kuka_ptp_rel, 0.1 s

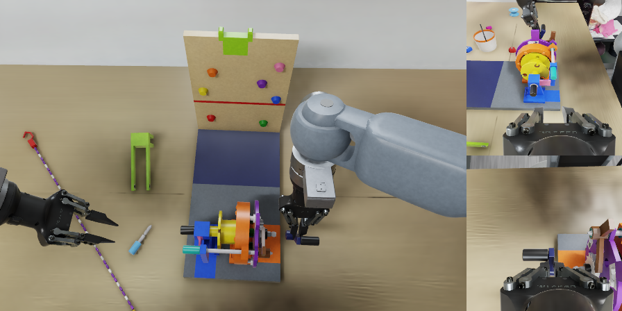R joints 29 51 -71 98 12 32 -86, 360 -128 123, -32 2 -95, 4 100 0, 7. L joints 9 -4 25 -107 -43 11 75, 341 224 221, -5 -71 -71, -100 5 3, 30. Camera 152 1 913, 45 0 -90, 0 -100 0

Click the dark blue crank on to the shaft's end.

R: PTP_REL {A1 -0.09, A2 0.16, A3 0.06, A4 -0.49, A5 0.56, A6 0.13, A7 0.14}
R: GRIP(0.0)
L: GRIP(29.7)
